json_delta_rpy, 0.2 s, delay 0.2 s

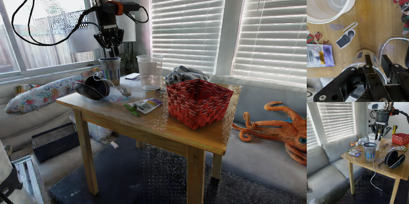R 456 194 153, 14 2 -99, -98 -17 -14, 24. Camera 102 -429 226, 62 68 -39, 73 -68 -2

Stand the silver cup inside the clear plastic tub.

{"arm": {"position": {"x": -7.2, "y": 11.4, "z": 0.4}}}
